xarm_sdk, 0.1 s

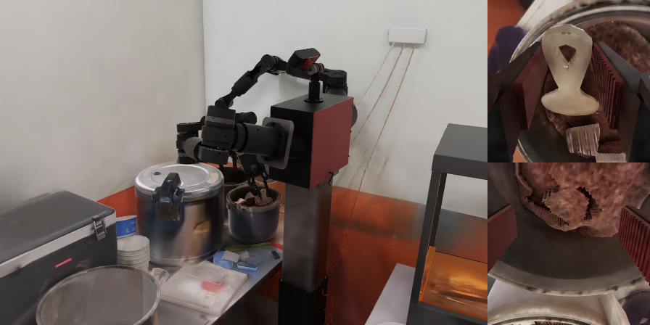R 529 -276 217, -13 -1 -99, -32 -95 5, 70. L 220 -133 236, -29 -20 -94, 63 70 -34, 33. Camera -763 1386 1045, 55 -76 -34, -81 -59 0
right.set_servo_cartesian([528.8, -275.6, 216.7, 177.2, 7.2, -18.8])
right.set_gripper_position(699)
left.set_servo_cartesian([219.7, -132.9, 236.3, -160.1, -4.2, 136.2])
left.set_gripper_position(325)

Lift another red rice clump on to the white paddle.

right.set_servo_cartesian([525.4, -277.1, 206.4, 177.3, 7.7, -22.2])
right.set_gripper_position(706)
left.set_servo_cartesian([217.9, -129.4, 241.8, -160.2, -4.3, 136.6])
left.set_gripper_position(0)
